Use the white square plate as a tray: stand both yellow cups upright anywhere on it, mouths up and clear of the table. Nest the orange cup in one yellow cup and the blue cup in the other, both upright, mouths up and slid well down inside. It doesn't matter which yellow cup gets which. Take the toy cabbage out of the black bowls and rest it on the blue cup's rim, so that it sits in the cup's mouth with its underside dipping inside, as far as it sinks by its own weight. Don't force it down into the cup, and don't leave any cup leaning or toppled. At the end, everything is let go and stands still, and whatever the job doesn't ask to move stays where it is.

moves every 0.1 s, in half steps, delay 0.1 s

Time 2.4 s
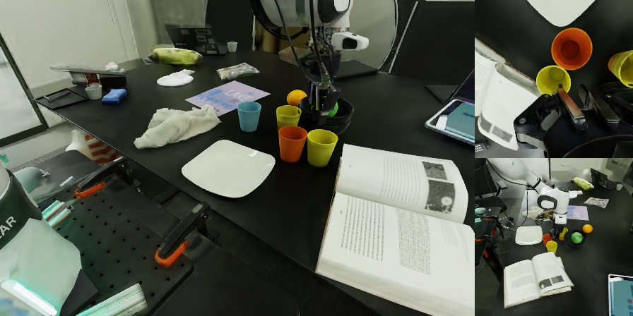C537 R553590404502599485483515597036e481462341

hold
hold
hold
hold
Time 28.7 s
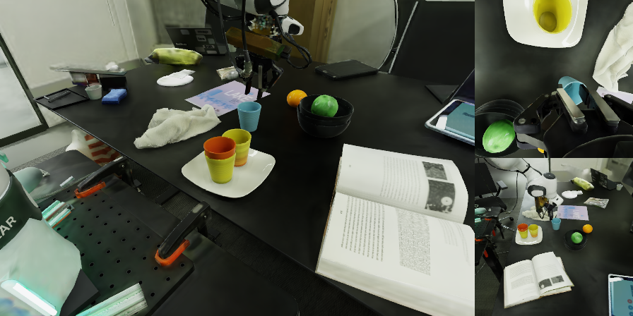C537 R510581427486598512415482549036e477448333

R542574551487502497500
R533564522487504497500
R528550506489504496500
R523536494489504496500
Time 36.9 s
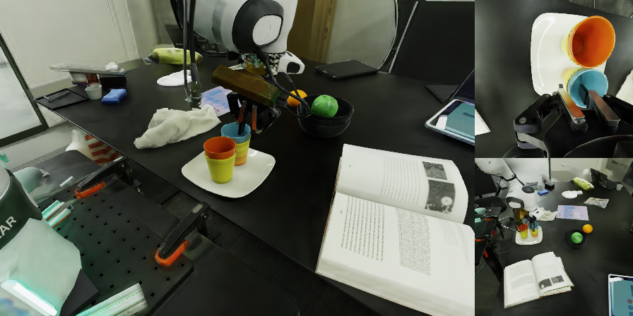C537 R505593391486599509416483551035e476439322

R541430516503500487500
R571424540507500484500
R597446563509500482540
R615472579511500481540
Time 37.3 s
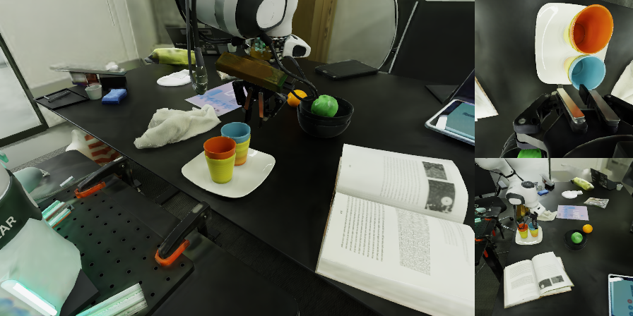C537 R511584395492599514415486551037e474436320

R624498587511500481540
R628518595511500481540
R629530602511500481531
R630536606509500480522
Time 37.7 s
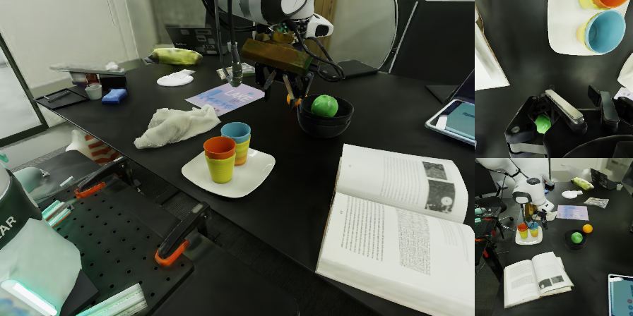C537 R528579407501598522415489551071e477440322

R632536609509500480513
R633536611511500478500
R631534608511502478500
R628536605511502478500
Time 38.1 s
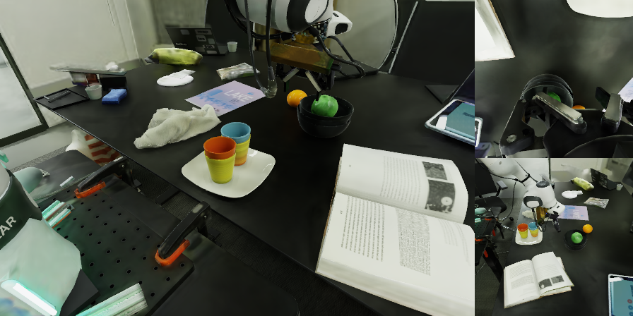C537 R546580421510595529414493551089e483450329

R615540595508500481500
R603546586506500482500
R577554564503500485500
R556562544500498490500
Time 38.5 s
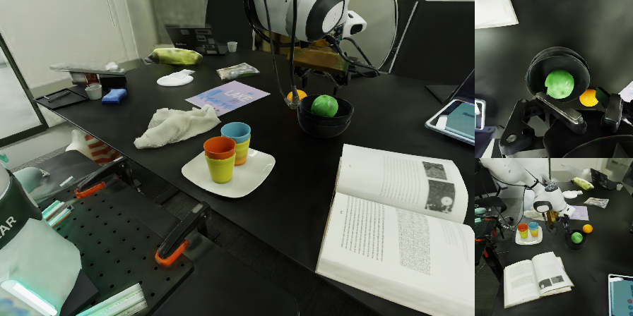C537 R561582434517592535415496552089e488462334

R535552528498498491500
R522540518497498493500
R514526511495498494500
R511518507495496494500
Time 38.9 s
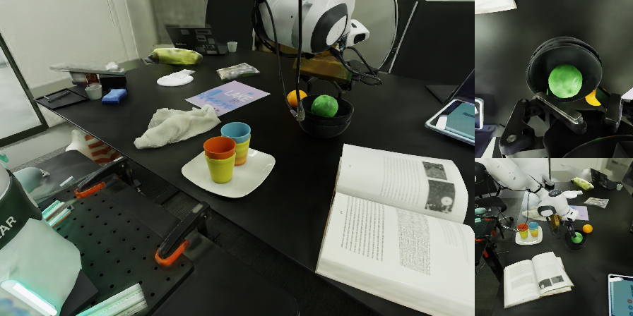C537 R565586437519591537415496552089e490470337

R508516504493496495500
R506518501493496495500
R503520500495498497500
R500516500
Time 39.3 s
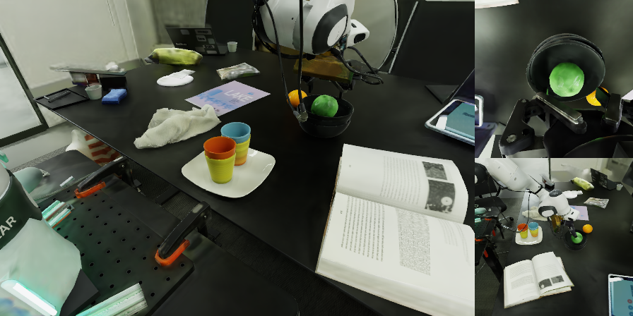C537 R566587438520591536414499551089e490472337

R500508500
hold
R500498497
R500496497
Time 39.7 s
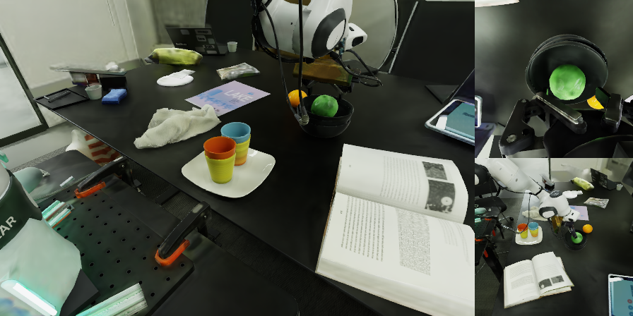C537 R567589439521591535414500551089e490473338

R499498496
R497498497
R497498497
R497498497
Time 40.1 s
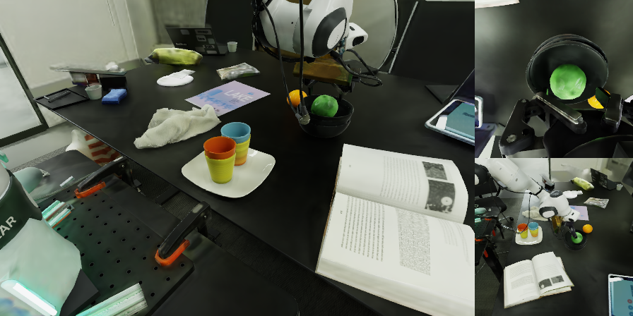C537 R567589438521591535414500551089e490474339

R497498497
R497498497
R497498497
R506520511
R516542523
R520560530
R522574536
R519570533
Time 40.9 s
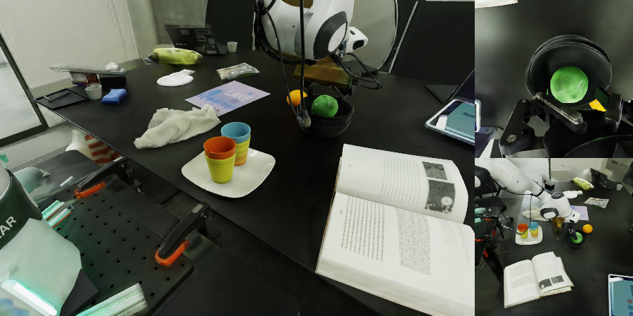C537 R567593439520592534414499552089e490477339

R517560530
R517542525
R514526520
R513514516500500497460
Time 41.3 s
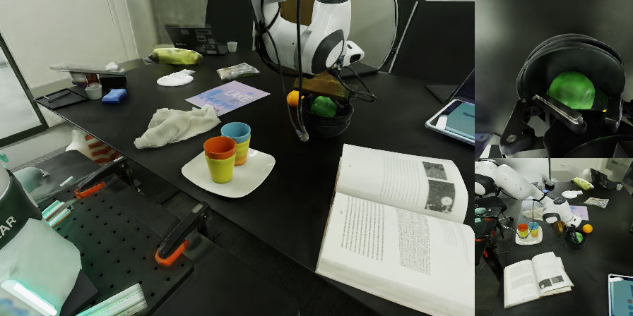C537 R568601442520592534414499552089e491486341

R509508511500498497460
R506506508500498497460
R505506506500500497460
R501508502500500497460
